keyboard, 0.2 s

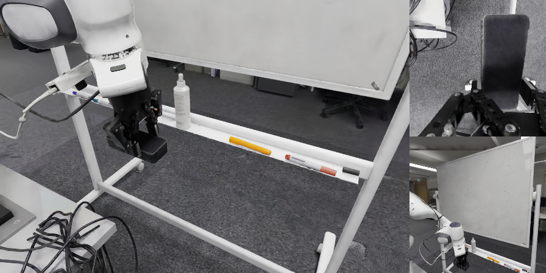R -121 312 446, 8 98 16, 47 -18 86, 53. Camera 479, 0 55 83, 100 0 0

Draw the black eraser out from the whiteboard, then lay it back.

> d12 f8 w21 x41
